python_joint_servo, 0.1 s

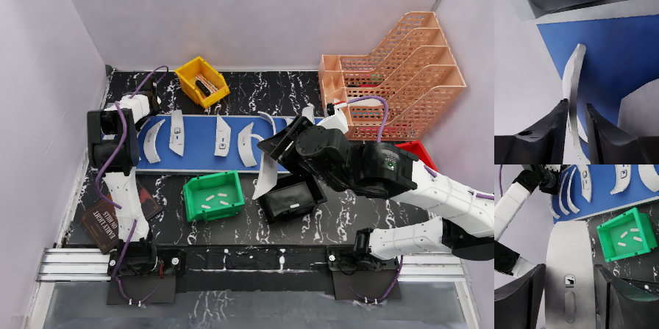R joints 72 65 82 -55 35 84, 158 -30 361, 75 44 -49, -10 -65 -75, 45. L joints 2 124 86 -28 -41 37, 443 444 58, 28 67 -69, -31 -61 -73, 16. Camera -203 36 946, 49 -2 -87, -2 -100 1
right.servo_j([1.261, 1.129, 1.440, -0.960, 0.616, 1.463])
right.gripper.move(0.045)
left.servo_j([0.035, 2.159, 1.507, -0.494, -0.723, 0.654])
left.gripper.move(0.016)

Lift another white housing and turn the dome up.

right.gripper.move(0.000)
left.servo_j([-0.013, 2.072, 1.580, -0.657, -0.710, 0.576])
left.gripper.move(0.022)
